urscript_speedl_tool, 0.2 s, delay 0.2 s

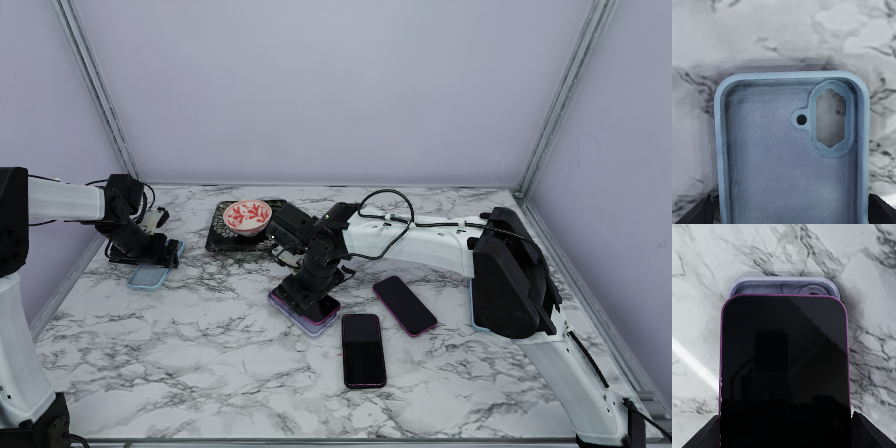R -53 596 476, -22 94 25, 68 -3 73, 72. L -409 631 603, 4 94 34, 99 0 -12, 89. Camera 645, 1 65 76, 100 -1 0

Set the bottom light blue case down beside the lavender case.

speedl(in_tool([-0.010, -0.001, 0.028, -0.01, -0.05, 0.01]), a=5) # right
rq_move(91) # right
speedl(in_tool([-0.002, 0.005, -0.012, -0.01, -0.08, 0.00]), a=5) # left
rq_move(19) # left
